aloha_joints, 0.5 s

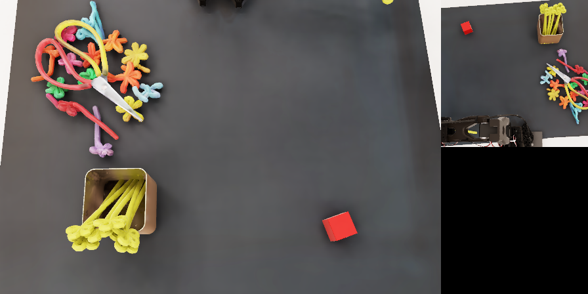R joints -90 9 12 65 89, -5 217 40, 2 9 -100, 100 -6 2, 3. Camera 385 14 561, -24 -1 -97, -4 100 0
[-1.569, 0.157, 0.203, 1.136, 1.552, 0.03]

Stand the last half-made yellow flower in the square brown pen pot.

[-1.547, 0.043, 0.247, 1.136, 1.553, 0.01]
